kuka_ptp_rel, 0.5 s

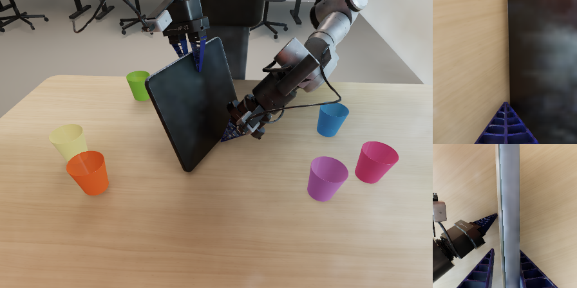R joints -61 -49 41 -116 -66 92 8, 380 -88 208, 26 18 -95, -45 -85 -28, 29. L joints -45 26 -41 -64 79 55 92, 418 -9 13, 12 -65 -75, -38 -73 57, 0. Camera 979 -6 497, -74 -3 -67, -5 100 1

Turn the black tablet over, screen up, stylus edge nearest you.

R: PTP_REL {A1 -4.15, A2 2.86, A3 3.65, A4 3.41, A5 0.95, A6 0.12, A7 1.72}
R: GRIP(0.0)
L: PTP_REL {A1 0.01, A2 -0.06, A3 -0.06, A4 -0.18, A5 -0.03, A6 0.03, A7 -0.10}
